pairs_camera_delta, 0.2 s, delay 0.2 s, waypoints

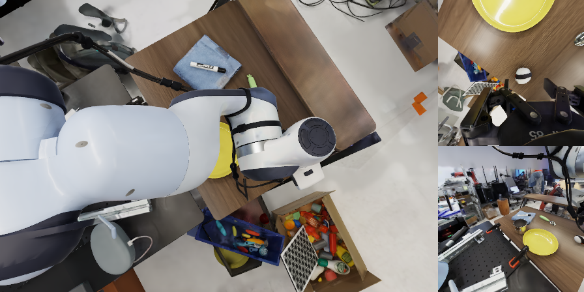R 170 41 816, 0 16 99, 33 -93 15, 71. Camera 906, 0 -14 -99

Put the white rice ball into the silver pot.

position x=+13 y=+6 z=+19 rotation rx=+1.4 ry=+0.0 rz=-0.1 grip=-1
